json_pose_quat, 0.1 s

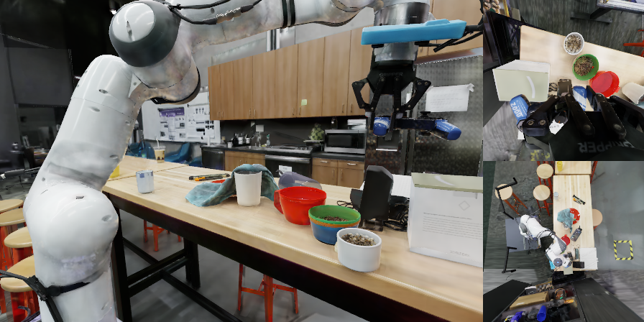R 396 -476 275, 5 10 -99, -5 99 10, 32. Camera -186 -469 288, 85 50 -16, 50 -87 -4
{"arm": {"position": [0.396, -0.476, 0.275], "rotation": [0.027, -0.022, 0.998, 0.049], "gripper": 0.032}}

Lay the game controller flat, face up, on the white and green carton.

{"arm": {"position": [0.414, -0.542, 0.266], "rotation": [0.000, 0.081, 0.997, 0.005], "gripper": 0.000}}
